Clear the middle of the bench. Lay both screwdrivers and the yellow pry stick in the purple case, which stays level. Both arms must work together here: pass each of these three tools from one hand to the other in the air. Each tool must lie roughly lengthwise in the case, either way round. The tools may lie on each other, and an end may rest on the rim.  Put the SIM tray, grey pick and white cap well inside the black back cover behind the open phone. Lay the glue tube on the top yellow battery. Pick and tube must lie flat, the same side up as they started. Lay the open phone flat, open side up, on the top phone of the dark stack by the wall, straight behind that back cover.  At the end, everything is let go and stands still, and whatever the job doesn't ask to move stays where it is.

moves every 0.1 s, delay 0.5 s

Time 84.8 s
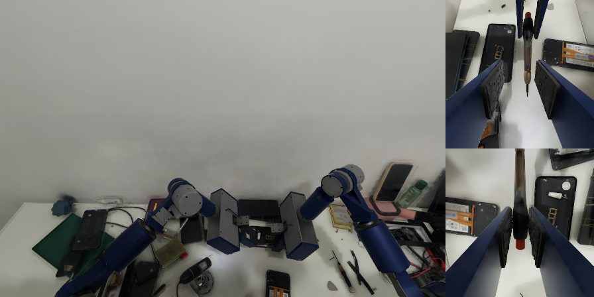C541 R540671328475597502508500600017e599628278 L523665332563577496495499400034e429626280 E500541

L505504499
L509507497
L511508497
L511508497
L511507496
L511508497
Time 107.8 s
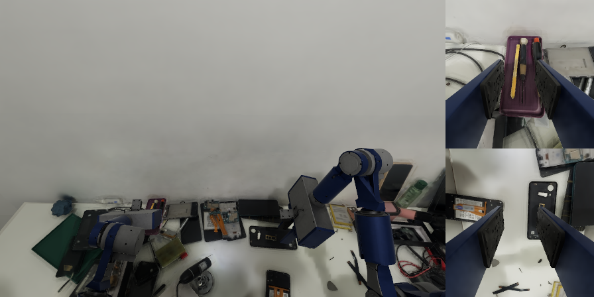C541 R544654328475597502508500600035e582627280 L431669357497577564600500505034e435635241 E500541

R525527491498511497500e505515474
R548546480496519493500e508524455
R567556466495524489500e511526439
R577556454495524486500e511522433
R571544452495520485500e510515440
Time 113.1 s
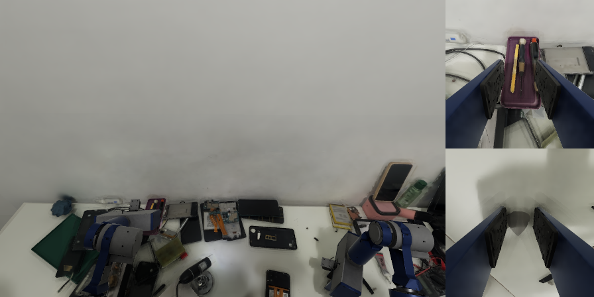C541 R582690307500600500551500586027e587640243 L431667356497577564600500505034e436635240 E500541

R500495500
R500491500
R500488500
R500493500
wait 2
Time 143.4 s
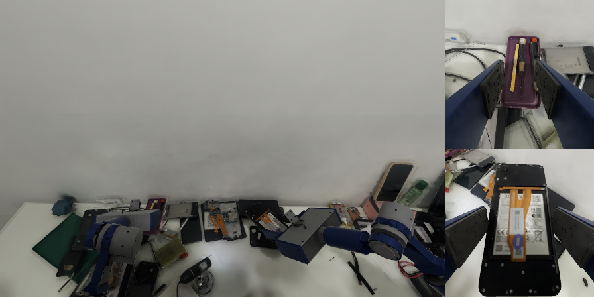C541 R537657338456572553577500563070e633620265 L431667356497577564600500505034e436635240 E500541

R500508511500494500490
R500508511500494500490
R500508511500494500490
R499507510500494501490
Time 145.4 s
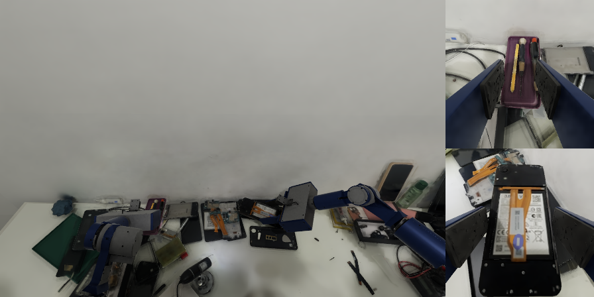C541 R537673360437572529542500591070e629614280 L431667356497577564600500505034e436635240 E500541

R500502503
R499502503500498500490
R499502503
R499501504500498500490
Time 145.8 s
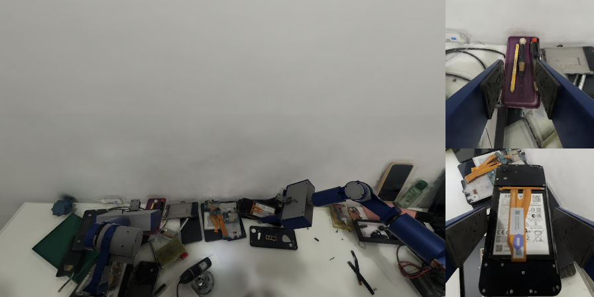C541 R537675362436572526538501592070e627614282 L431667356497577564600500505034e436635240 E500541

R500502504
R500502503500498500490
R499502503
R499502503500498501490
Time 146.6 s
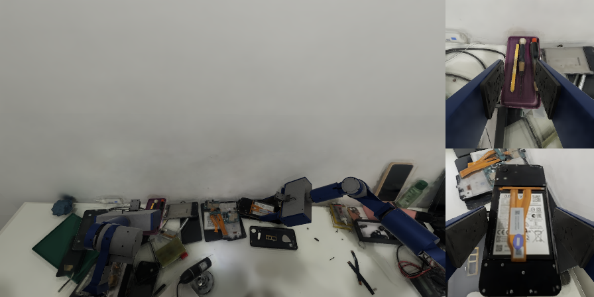C541 R537677365434572523533500594070e623614285 L431667356497577564600500505034e436635240 E500541

hold
hold
hold
R500502501
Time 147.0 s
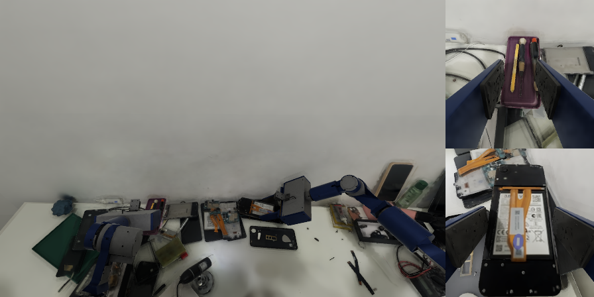C541 R537678366433572520530501595070e621614287 L431667356497577564600500505034e436635240 E500541

R500504503
R500505503
R500504503
R500504503
R500504503
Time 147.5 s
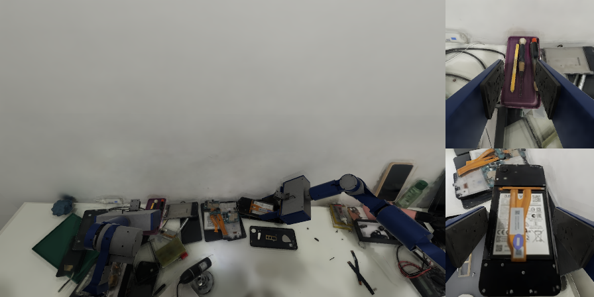C541 R537678366433571520530501595070e620614287 L431667356497577564600500505034e436635240 E500541

R500503502
R500503502
R500502502
R500502501
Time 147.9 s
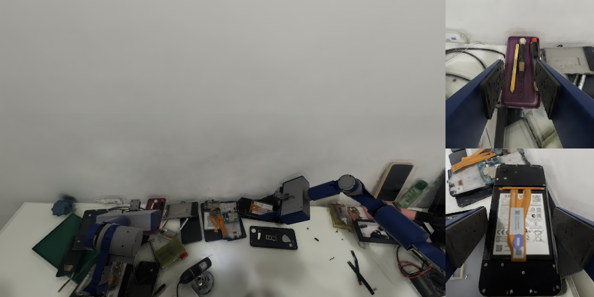C541 R537680368433572520530501595070e619614288 L431667356497577564600500505034e436635240 E500541

R499503500
R500504500
R500504500
R500504500
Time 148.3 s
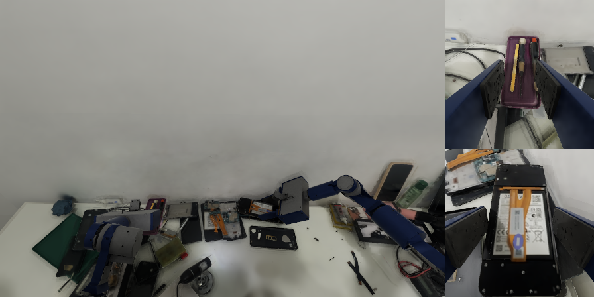C541 R537682369433571520530501595070e617614288 L431667356497577564600500505034e436635240 E500541

R500504500
R500504500
R500503500
hold
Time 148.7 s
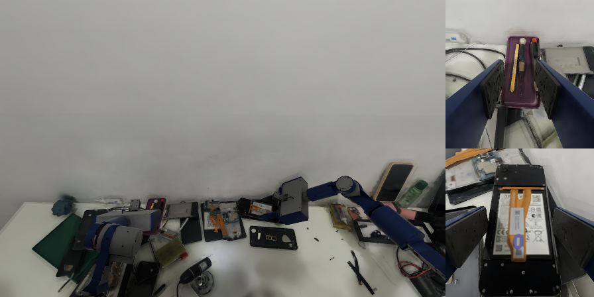C541 R537683369433571520530501595070e616615288 L431667356497577564600500505034e436635240 E500541

hold
hold
hold
R500500500500499500514
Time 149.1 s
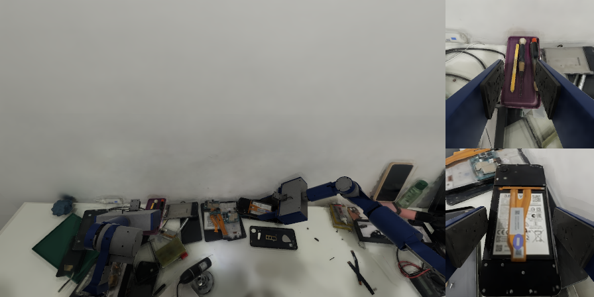C541 R536683369432571521530501595070e616615289 L431667356497577564600500505034e436635240 E500541

R500500500500499500510
hold
hold
hold
hold
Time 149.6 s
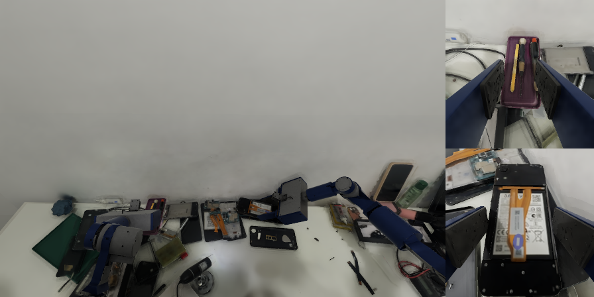C541 R537684369432571520530501596074e616615289 L431667356497577564600500505034e436635240 E500541

R500492499
R501485498
R501476492
R501469486
R505465477
R511464469
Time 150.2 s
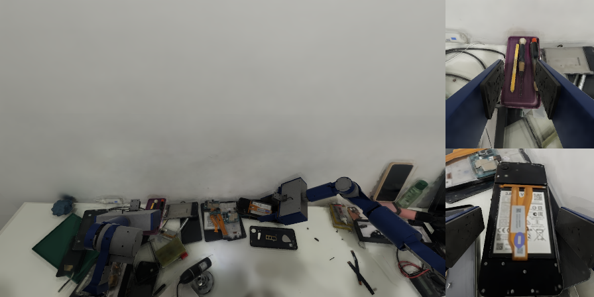C541 R536684369432571520529501596080e616615289 L431667356497577564600500505034e436635240 E500541

R512463466
R513463467
R508480481
R503496495
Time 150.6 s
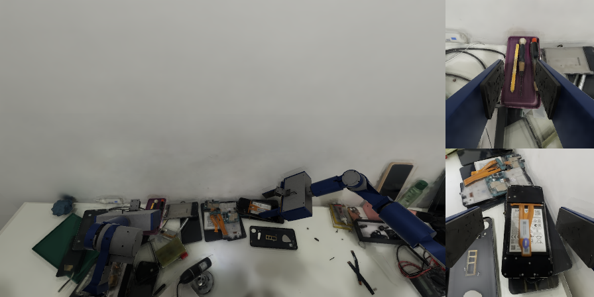C541 R537671366432570521530500596080e623612286 L431667356497577564600500505034e436635240 E500541

hold
hold
hold
hold
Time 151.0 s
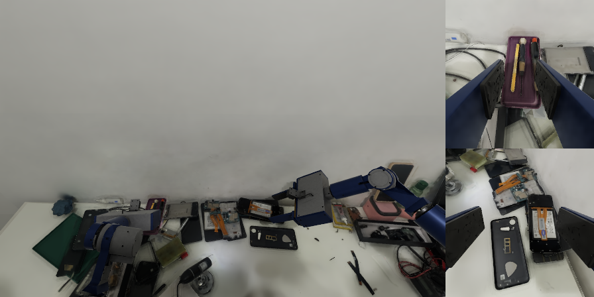C541 R541656352432571521529500596080e636608280 L431667356497577564600500505034e436635240 E500541

hold
hold
hold
hold
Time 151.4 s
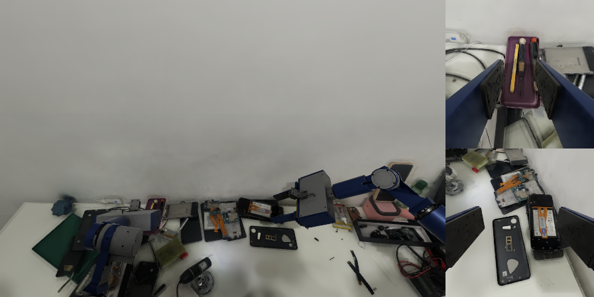C541 R541656352432571521529500596080e637607280 L431667356497577564600500505034e436635240 E500541

hold
hold
hold
hold
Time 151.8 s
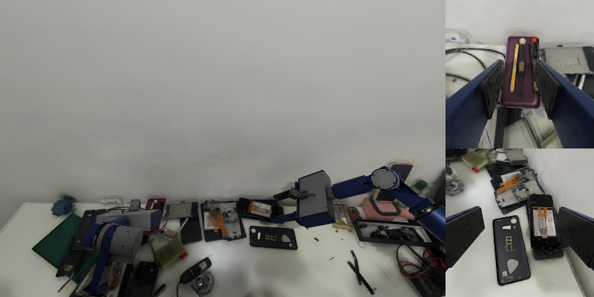C541 R541656352432571521529500596080e637607280 L431667356497577564600500505034e436635240 E500541

hold
hold
hold
hold
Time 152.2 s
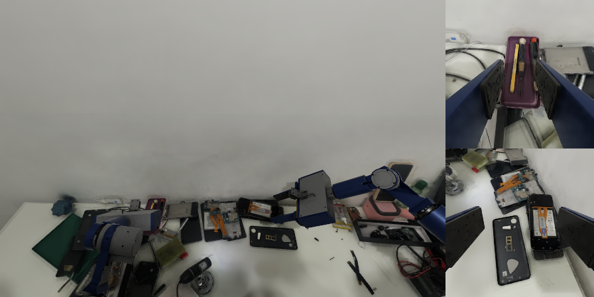C541 R541656352432571521529500596080e637607280 L431667356497577564600500505034e436635240 E500541

done
